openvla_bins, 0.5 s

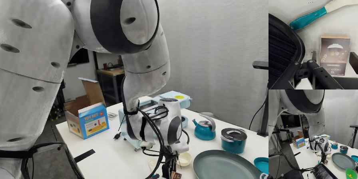R 159 366 681, 9 96 28, 51 -28 82, 62. Camera 583, -10 -95 -29

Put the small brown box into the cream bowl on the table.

128 128 128 128 128 128 179
